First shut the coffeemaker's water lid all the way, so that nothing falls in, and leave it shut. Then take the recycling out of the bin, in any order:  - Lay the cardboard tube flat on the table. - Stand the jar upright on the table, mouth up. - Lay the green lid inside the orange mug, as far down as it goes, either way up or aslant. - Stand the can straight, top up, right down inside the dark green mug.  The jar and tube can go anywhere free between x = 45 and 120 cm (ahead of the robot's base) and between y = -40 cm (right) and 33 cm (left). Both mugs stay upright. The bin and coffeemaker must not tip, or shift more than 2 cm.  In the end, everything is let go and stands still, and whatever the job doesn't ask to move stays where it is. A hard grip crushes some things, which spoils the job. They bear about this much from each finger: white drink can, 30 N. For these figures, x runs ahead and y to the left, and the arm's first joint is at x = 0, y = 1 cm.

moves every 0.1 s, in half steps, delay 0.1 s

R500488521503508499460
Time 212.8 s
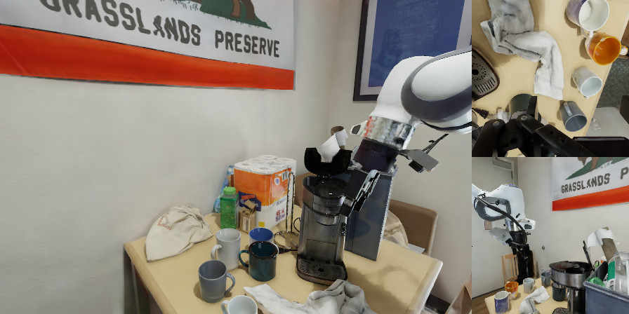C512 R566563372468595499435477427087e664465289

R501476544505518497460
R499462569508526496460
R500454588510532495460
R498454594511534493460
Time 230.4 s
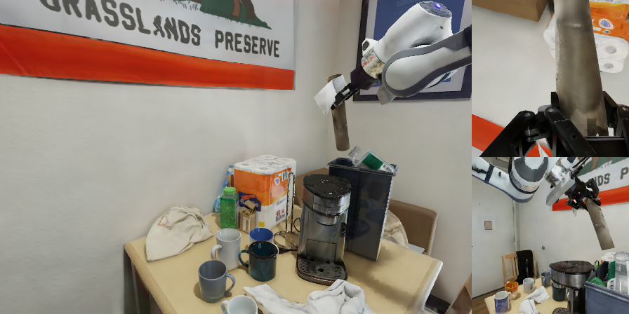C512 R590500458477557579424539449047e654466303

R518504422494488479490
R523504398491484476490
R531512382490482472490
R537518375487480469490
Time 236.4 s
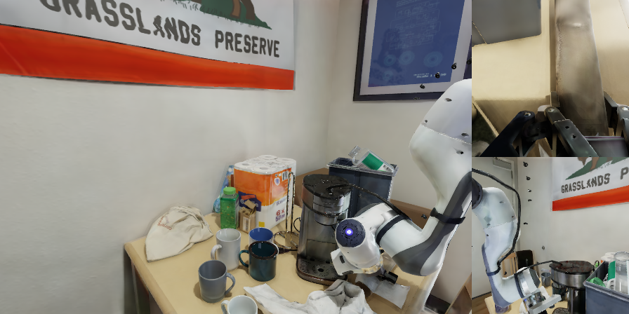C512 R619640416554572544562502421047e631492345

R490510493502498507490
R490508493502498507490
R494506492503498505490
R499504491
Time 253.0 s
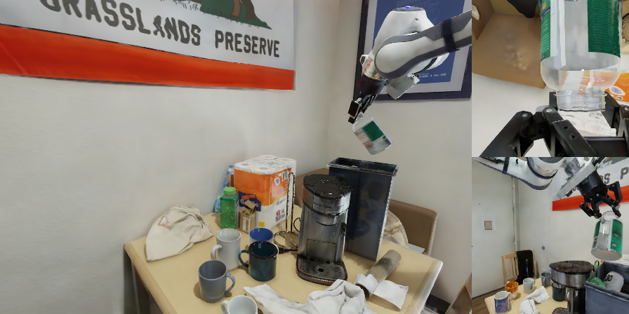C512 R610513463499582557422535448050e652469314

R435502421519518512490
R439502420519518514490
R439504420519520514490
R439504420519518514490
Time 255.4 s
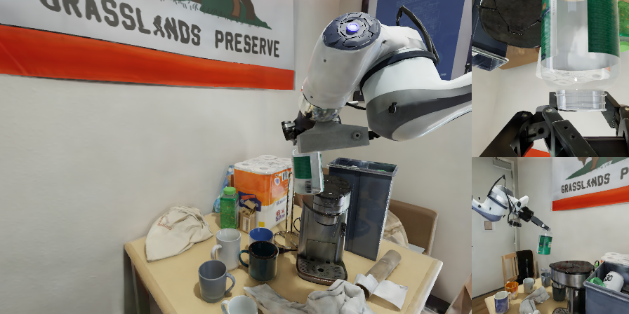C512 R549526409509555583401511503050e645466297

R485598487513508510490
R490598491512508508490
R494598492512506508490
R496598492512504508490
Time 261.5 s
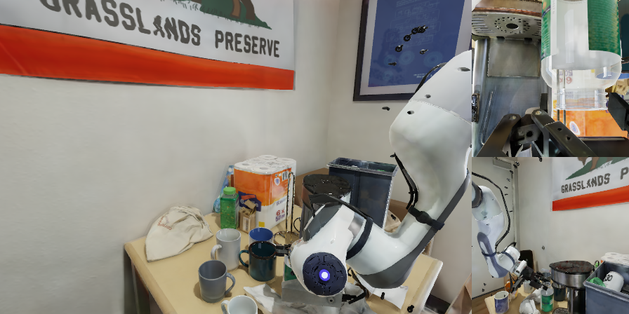C512 R550609410513545588401500515070e617489331

R500504500
R500504500
R500504500
R500504500
R500504500
R500504500
R500504500
R497480484
R493458469
R491428455491498501460
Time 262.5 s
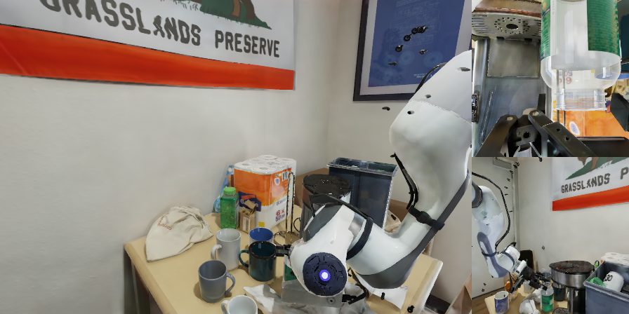C512 R550609409513546588401500514071e618488330

R496400446483496501460
R500390454471492499460
R507388464463488497466
R516390476457482497477
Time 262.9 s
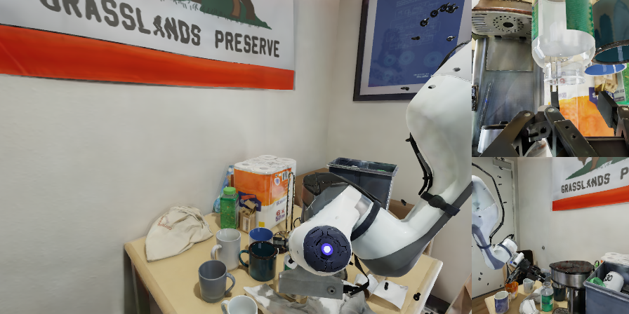C512 R546599403509554583401498513042e623482324

R519396481455478496487
R524400484456472495500
R524402484456468493500
R528406486459464491500
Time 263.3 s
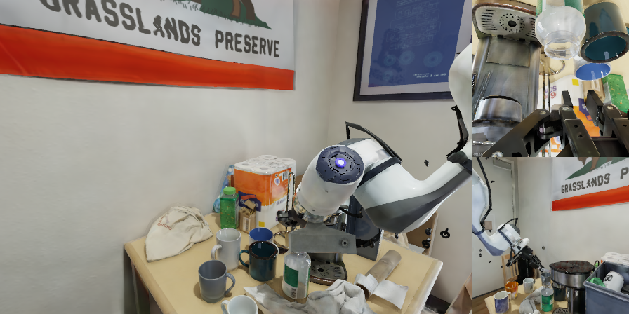C512 R547584401501573568400500503023e635473315

R529408486463460491500
R535412490468458490500
R538418493470456489500
R541424496474454490500
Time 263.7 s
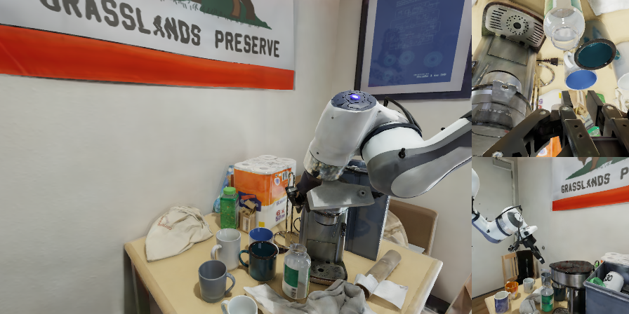C512 R550571401493586551401502484023e643468307

R544428499476450488500
R551434503477448487500
R555440505478448485500
R555442507479446485500
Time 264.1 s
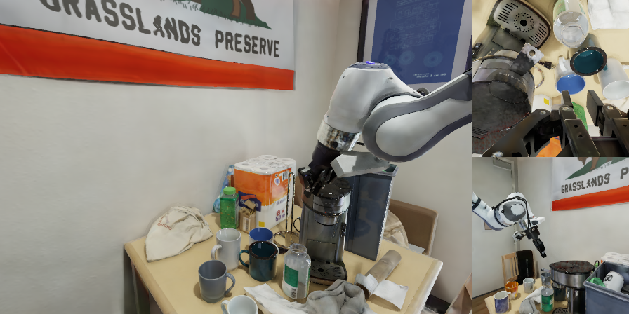C512 R556561403486591539408502462023e647466301

R550444509481444486500
R549448511483442486500
R548452513485442487500
R548458515487440488500
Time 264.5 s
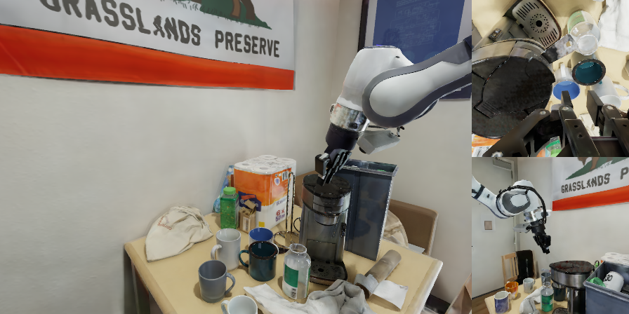C512 R566553407484594529421505439023e650466298

R549464517489440488500
R548468519491440489500
R550472520495440490500
R552476522497440491500
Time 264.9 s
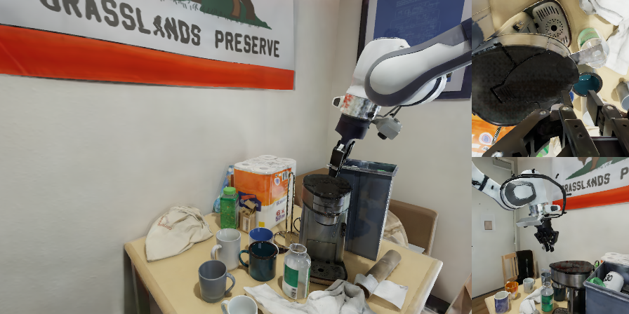C512 R575549412484596522441509420023e651466299

R551480524496438492500
R553482525498438493500
R552484529498440493500
R549484530500440494500
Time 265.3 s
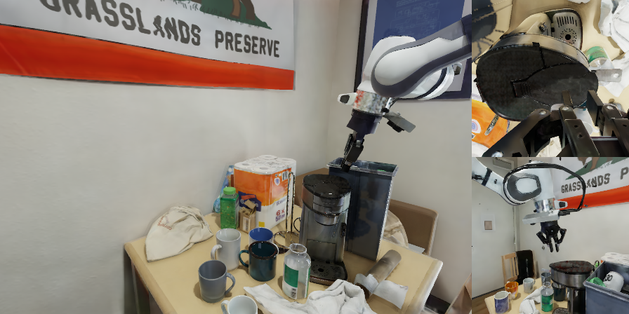C512 R585547417483597520466513407023e653466300

R547486529499440496500
R547486531499438496500
R548488534497438495500
R548488536497438495500
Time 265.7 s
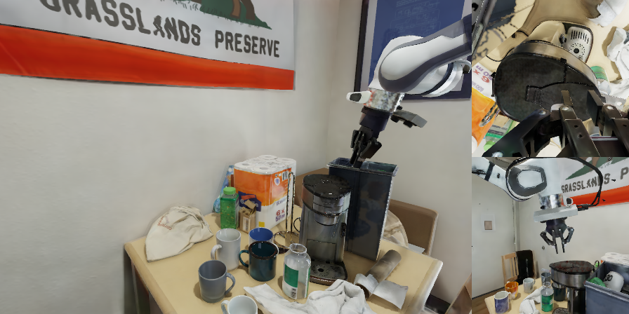C512 R595545423482597518494517402023e654466302

R545488537499440496500
R542488538499440496500
R542488538499438496500
R542486538499438496500
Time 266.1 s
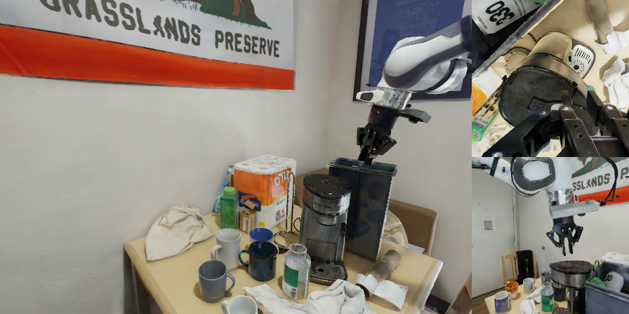C512 R606544429482597516522519404023e655466305

R544486541499438496500
R545490543499438497500
R544494547499438497500
R544500554498440499500
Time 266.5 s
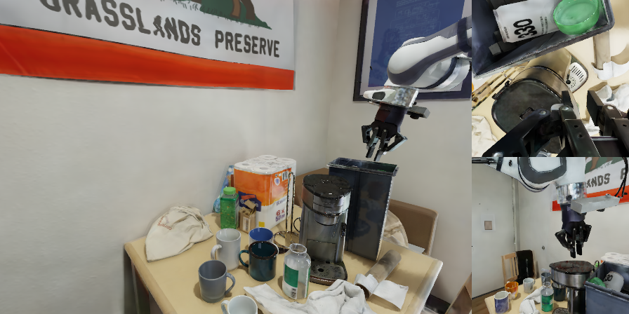C512 R616543435483598513549520415023e655467309

R543506557498442499500
R524506545496454501500
R516510543495460503500
R507510538494466505500
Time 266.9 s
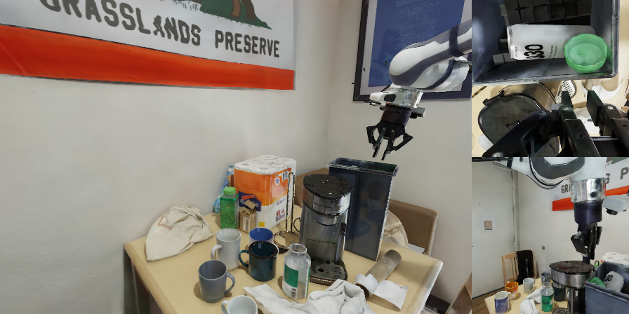C512 R625544442483598510568519429023e655469316

R506508535494468505500
R505508531494472505500
R497502522494478505500
R494502519494480505500
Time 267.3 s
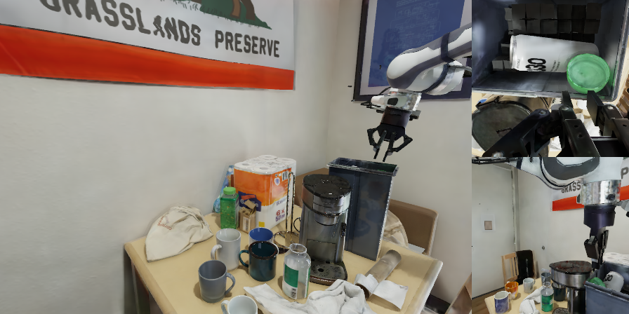C512 R629547447482598508576519438023e654471322

R491500516494482505500
R491500514494484505500
R491502514494484506500
R493502515494484506500
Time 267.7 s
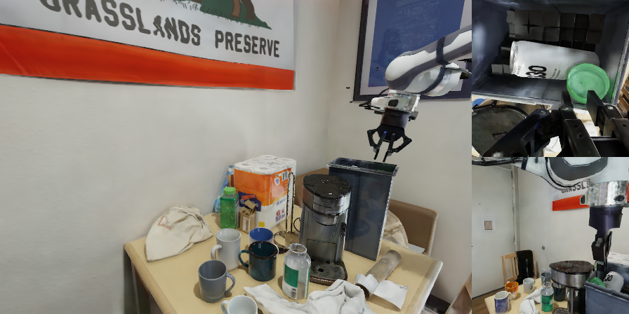C512 R630548449483598507580518443023e654473325

R493504515494484506500
R490502512494486505500
R486498506496488505500
R482496503496490507500
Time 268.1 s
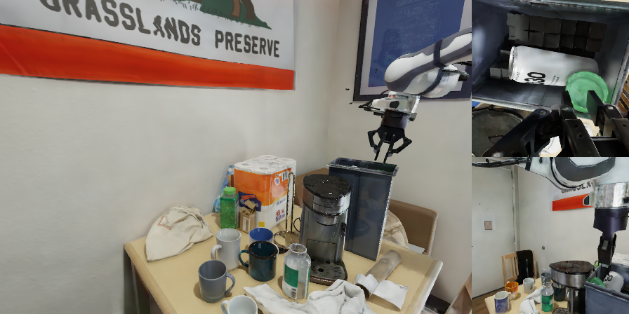C512 R632549451482598506582518446023e654474327

R481494500496492507500
R484494499494492506500
R484494499494494505500
R487496502497494503500
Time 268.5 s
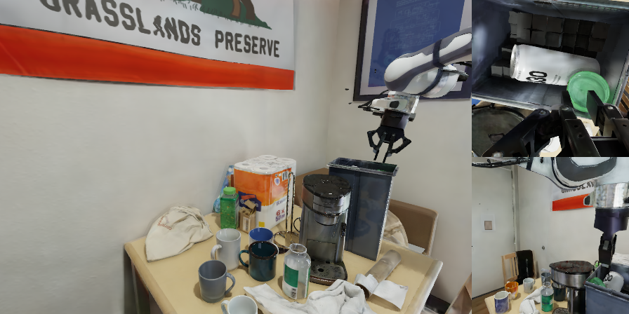C512 R631549451481598505583519447023e654474328

R491498503
R494500500
R496500499
hold
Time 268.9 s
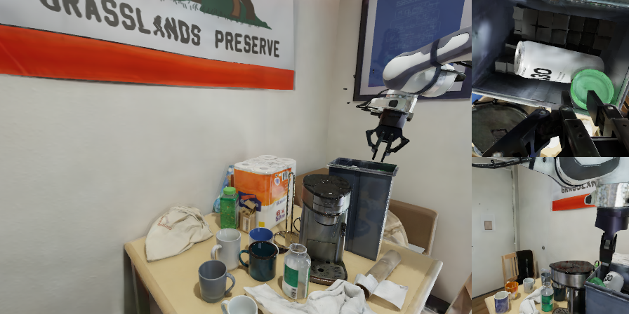C512 R630548452480598504584519449023e654475329

hold
hold
hold
hold
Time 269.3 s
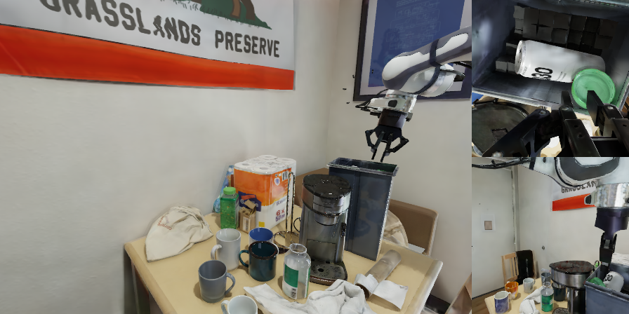C512 R630548452480598504584519449023e654475330

R497518497
R493534496499498502500
R490544497
R490548499
R491544501
R492536504
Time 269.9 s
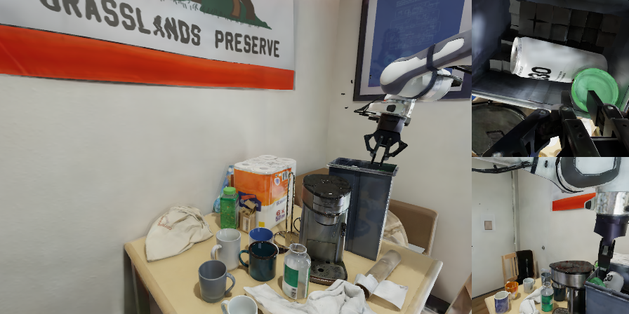C512 R629553451479598501584518449023e653476331

R492530504
R494524505
R494524505
R494526505
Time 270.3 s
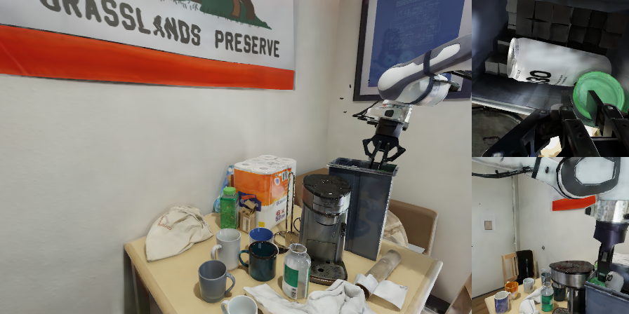C512 R628557451479598501584518449023e653476331

R494526505
R494520505
R495514503
R497510503
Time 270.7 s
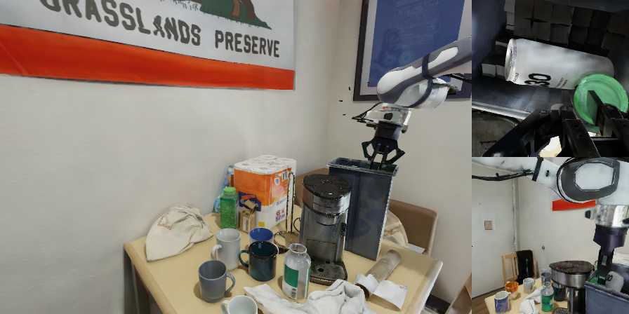C512 R627559451479598501584518449023e653476332

R497508503
R497508503
R497508503
R497506501
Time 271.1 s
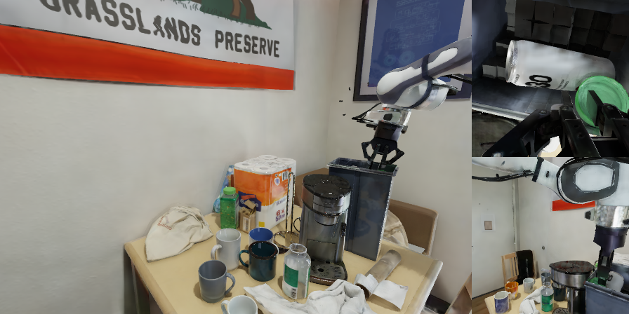C512 R627560451479598502584519449023e653476332

R497502497
R497498495
R499496496
R502494494
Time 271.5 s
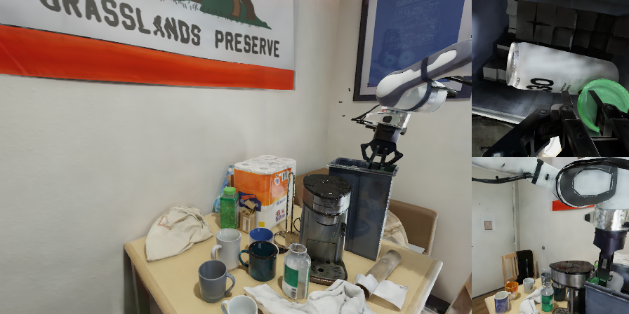C512 R627561452479598503584520449023e652476331

R501494496
R503498497
R503500499
hold
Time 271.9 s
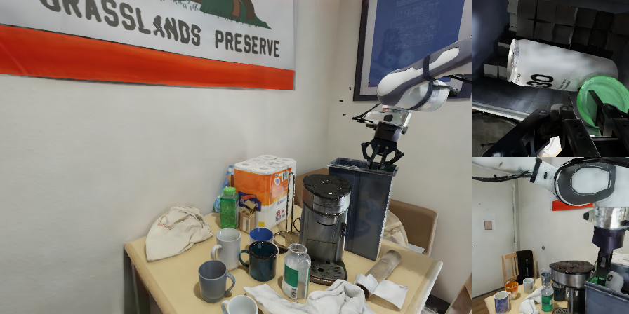C512 R627560451479598503584520450023e653476331

hold
hold
hold
hold
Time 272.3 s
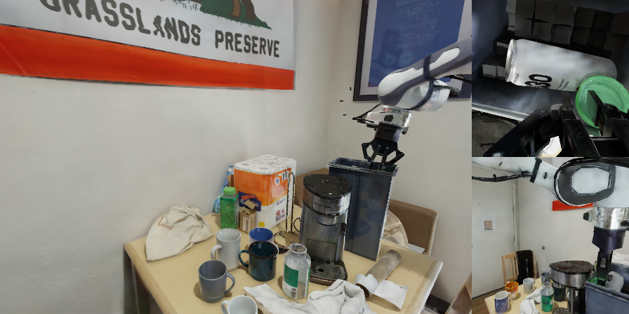C512 R627560451479598503584520449023e653476330

R499500502498500499476
R499500502498500499476
R499500502498500499480
R499500502498500499490
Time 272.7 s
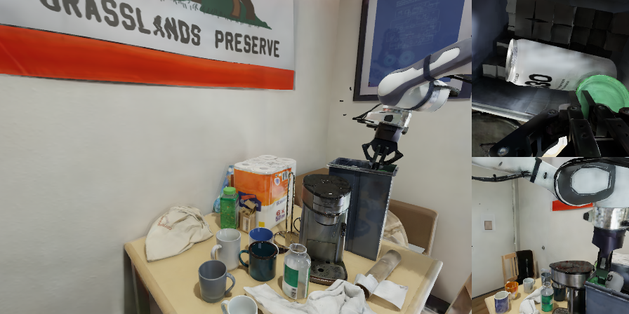C512 R627560451479598503584520449006e653476330

hold
hold
hold
hold
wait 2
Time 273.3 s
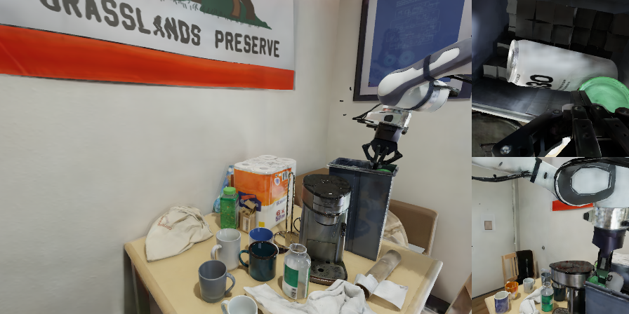C512 R627560451479598503584520449003e653476331

hold
R501474504
R502446507
R500412506505500504497
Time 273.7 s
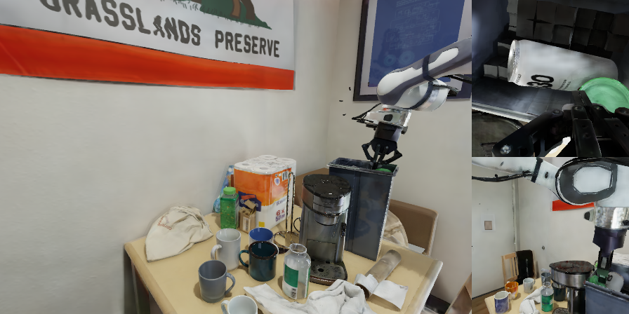C512 R627559451479598502584520450003e653476331

R501390509511502505497
R499390502514502509497
R496394492515502513497
R498428487510502509497
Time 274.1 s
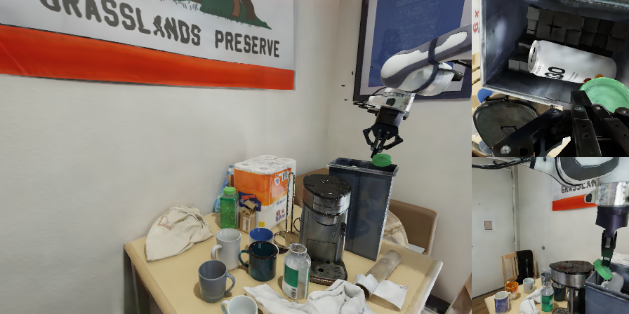C512 R626545454476597507584524451003e653475329

R500460485506502506497
R502486488
R499500489
R499504489
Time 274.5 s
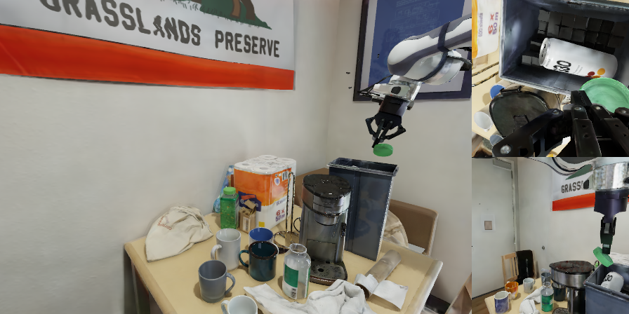C512 R626537453474596511583528452003e654473326

R499504489
R500502492
R502500492
R504496495
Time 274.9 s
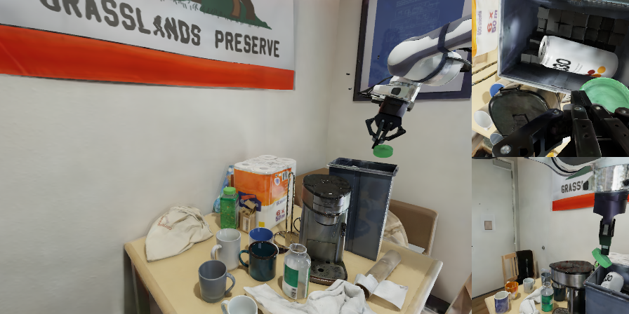C512 R626538453473596510583528451003e654473326

R503496499
hold
R501500504
R501502504
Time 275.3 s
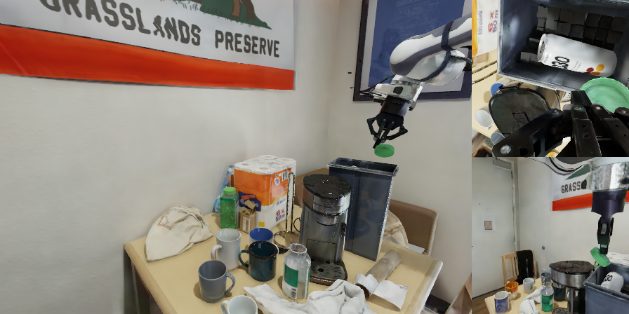C512 R626537452473596511582529451003e655473324

R499504504
R499502504
hold
hold
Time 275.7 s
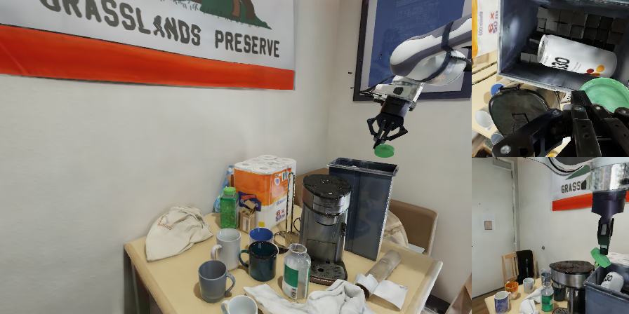C512 R626538452473596511582529451003e655472324

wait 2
R476500490
R455502477501504503497
R432504462501506503497
R420504448501510503497
R414502440501512503497
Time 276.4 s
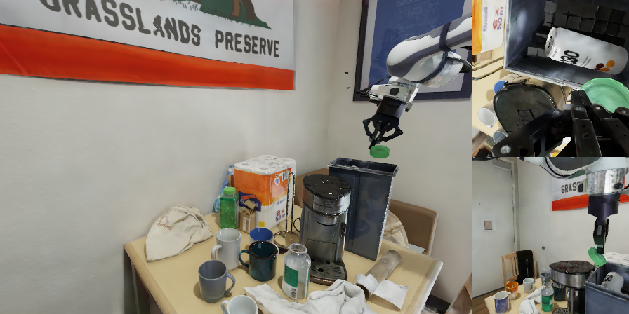C512 R620538450472595512582530452003e654472323

R418500435502514501497
R422500434502516501497
R426502435502516501497
R430504436503516499497
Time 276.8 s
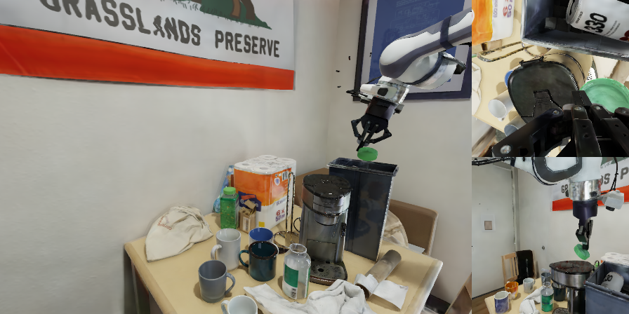C512 R606538443470594514580533449003e653469316

R431504439503514497497
R433504439503514497497
R432504441504514495497
R434506442504516495497
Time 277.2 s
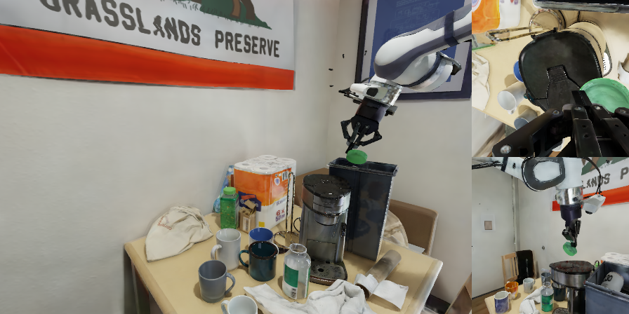C512 R593539435468593517577536446003e652468310

R434506442504516495497
R435510440504514495497
R437510440505514497497
R439514439505514497497
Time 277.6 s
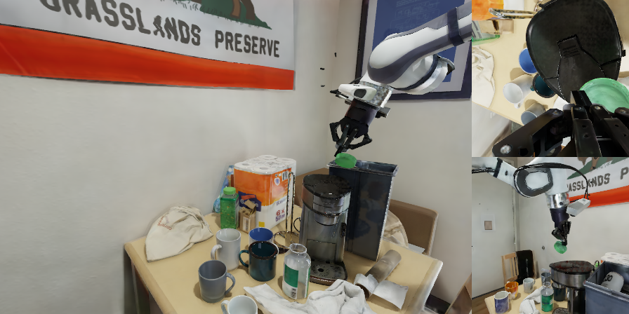C512 R581540427468593519574537443003e652467306

R442516438505514497497
R444520437506514495497
R445522435506514495497
R447524435506514495497
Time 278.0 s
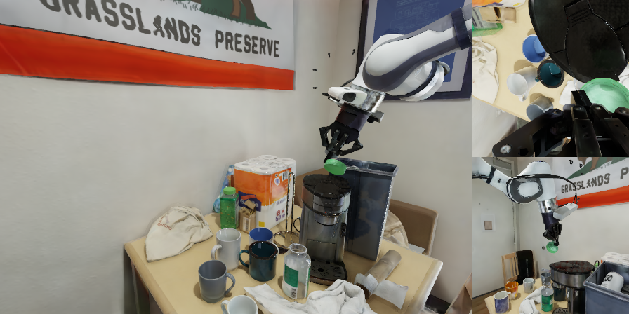C512 R570543418468592521571538441003e651466302

R449526434505514497497
R451530435505514497497
R454532433505514497497
R456536432505512497497
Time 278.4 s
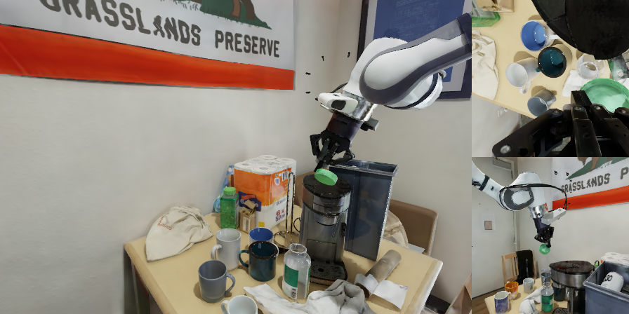C512 R560548408469592524568539438003e651466299

R458538432507512498497
R463540432507512498497
R465540430507512498497
R467542431507512498497
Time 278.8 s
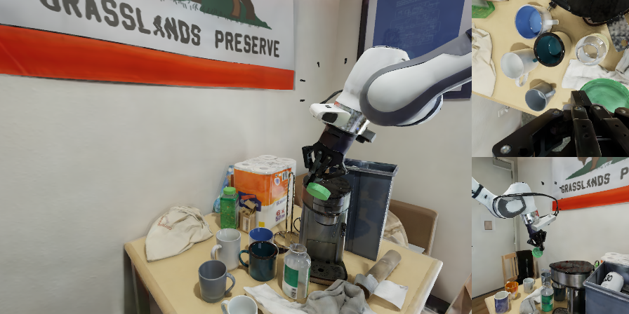C512 R552555398469592526566540436003e650466297

R469544432506512500497
R471546430506512500497
R471546430506510500497
R471546432506510500497
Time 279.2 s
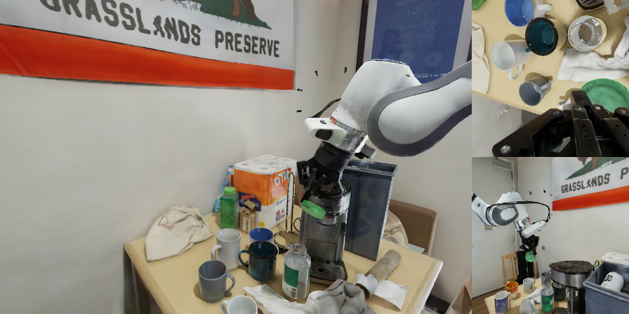C512 R546563387470591528563541434003e649466296

R469546432506510500497
R466548433504510499497
R464550434504510501497
R461552436504510501497
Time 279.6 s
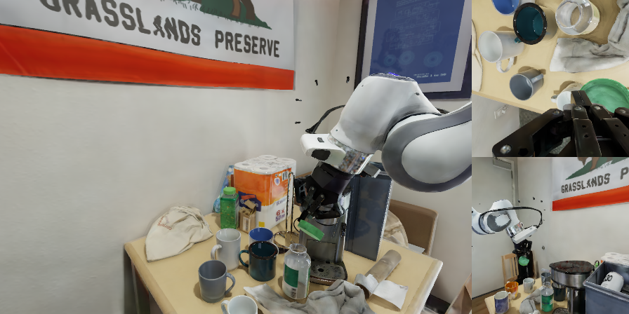C512 R542570376471591531561542433003e648466295

R459554437503510503497
R457556436503508503497
R456556438503508503497
R456558440503508503497
